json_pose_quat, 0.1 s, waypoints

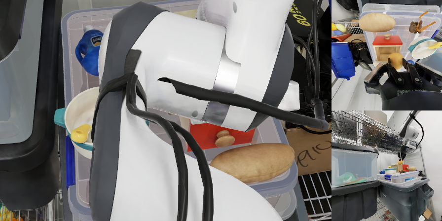R 671 -104 405, 42 6 -91, -11 99 1, 45. Camera 151 -11 1006, 61 -4 -79, -7 -100 0
{"arm": {"position": [0.671, -0.104, 0.405], "rotation": [0.214, -0.054, 0.975, 0.019], "gripper": 0.045}}

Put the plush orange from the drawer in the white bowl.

{"arm": {"position": [0.669, -0.006, 0.411], "rotation": [0.173, -0.052, 0.983, 0.015], "gripper": 0.006}}
